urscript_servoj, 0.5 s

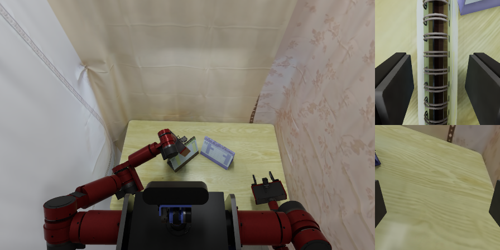R joints 53 -93 77 115 -50 -14 -154, 291 -424 105, 93 2 -37, 12 -96 26, 78. L joints -129 -118 150 -75 -16 97 -21, 444 11 154, 23 -26 -94, -75 -66 0, 38. Camera -97 -36 1229, 54 1 -84, 0 -100 -1
servoj([0.9193, -1.6209, 1.3459, 2.0074, -0.8769, -0.2434, -2.6843]) # right
rq_move(1) # right
servoj([-2.2523, -2.0563, 2.6093, -1.3056, -0.2718, 1.6882, -0.3631]) # left
rq_move(131) # left

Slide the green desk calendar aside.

rq_move(189) # left
